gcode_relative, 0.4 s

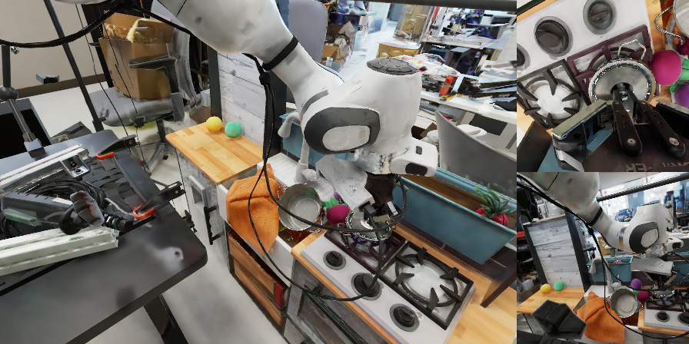R 691 -384 199, 19 -7 -98, 35 94 0, 16. Camera 238 -545 633, 50 63 -60, 79 -62 1

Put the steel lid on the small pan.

G91 G1 X1.2 Y-0.5 Z0.2 A0.0 B0.0 C0.0 S4.1
